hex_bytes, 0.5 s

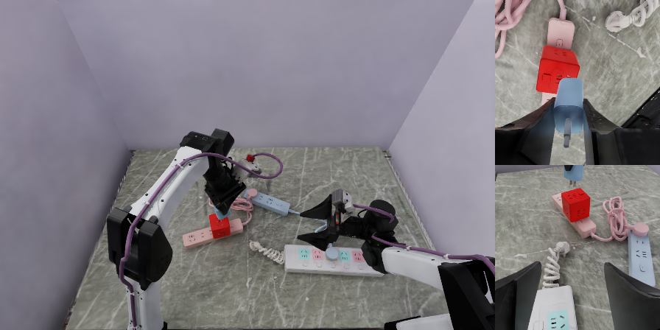R 157 663 356, -97 3 22, 22 2 97, 70. L -74 653 410, 31 95 2, 51 -15 -85, 27. Camera 823, 0 75 66, 100 0 0

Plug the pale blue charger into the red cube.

8017F88068088007FF35D7B87DA8B488B784941FFF
